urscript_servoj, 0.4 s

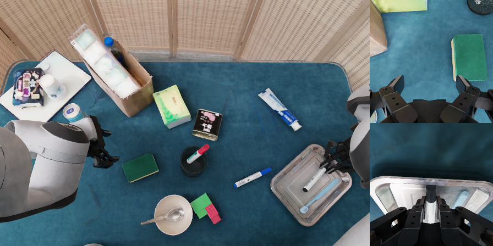R joints -14 36 -25 -117 19 112 -53, 342 -512 28, -41 41 -82, -71 -71 0, 16. L joints -22 0 23 -161 -76 154 92, 368 225 76, 20 -42 -88, -90 -43 0, 83. Camera 161 -7 865, 36 -1 -93, 4 -100 2
servoj([-0.2474, 0.6200, -0.4419, -2.0376, 0.3245, 1.9532, -0.9207]) # right
rq_move(206) # right
servoj([-0.3878, 0.0023, 0.4016, -2.8063, -1.3296, 2.6889, 1.6136]) # left
rq_move(5) # left

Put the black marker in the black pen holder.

servoj([-0.1706, 0.3964, -0.5152, -2.1485, 0.2470, 1.9387, -0.8529]) # right
rq_move(255) # right
rq_move(4) # left
